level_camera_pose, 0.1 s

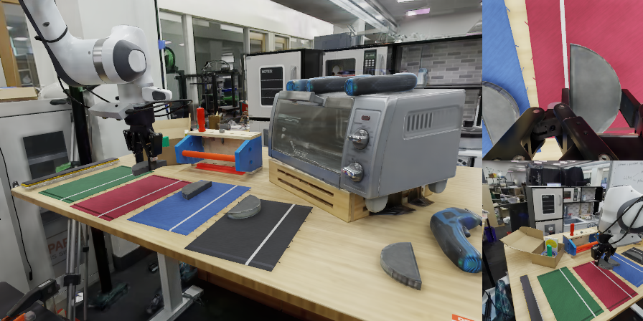R -272 229 803, -2 100 2, -79 -3 62, 50. Camera 305, -1 28 96, 100 5 0
R432557451498600502421497562050

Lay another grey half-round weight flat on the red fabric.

R426560460500600500419500559009
